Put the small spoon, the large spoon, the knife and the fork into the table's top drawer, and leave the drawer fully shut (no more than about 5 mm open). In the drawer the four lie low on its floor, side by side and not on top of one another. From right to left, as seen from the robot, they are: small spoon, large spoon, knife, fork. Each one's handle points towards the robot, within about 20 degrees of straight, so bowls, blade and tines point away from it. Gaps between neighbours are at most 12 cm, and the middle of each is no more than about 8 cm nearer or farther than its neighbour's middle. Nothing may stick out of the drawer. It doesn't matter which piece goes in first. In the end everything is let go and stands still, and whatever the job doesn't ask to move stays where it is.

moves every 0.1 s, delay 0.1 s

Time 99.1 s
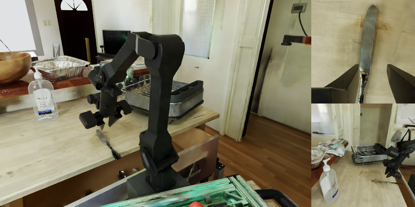C523 R451595417475591532560489579031

R500499501515448481500
R500500500514448480500
R500500500514448480500
R500500501514449481500
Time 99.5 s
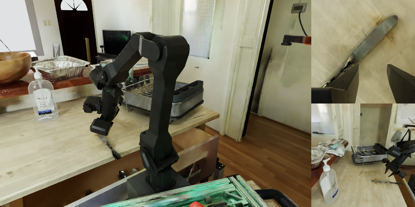C523 R451595417475591532497466594031

R500499501515449481500
R501500500515449480500
R500500500514448480500
R500500501514448480500
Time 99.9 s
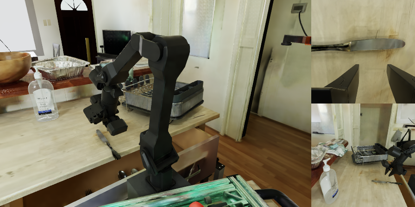C523 R451595418476591532422462549031

R500499501514448481500
R501499501514449481500
R500500500509470489500
R500500500503490496500
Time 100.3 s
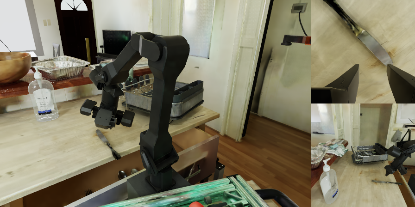C523 R451595418476592532403477494031

hold
hold
hold
hold
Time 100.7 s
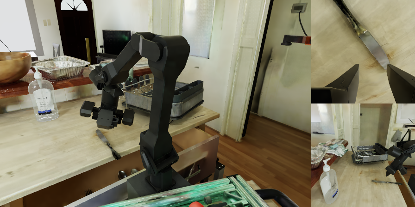C523 R451595418476592532403476496031

R503501494501496499500
R510504478504487495500
R519511460507477491500
R527518451508470488500
R530524452509469488500
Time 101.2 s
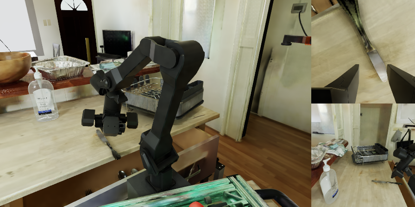C523 R459600402476591533408490462031

R527524461508473490500
R519518476505482493500
R508507491502492497500
R502501498
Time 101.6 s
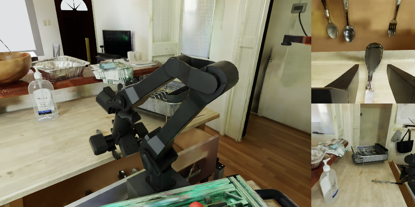C523 R465606393476591533419500442031

hold
hold
hold
R499506501500501500500
R498512501
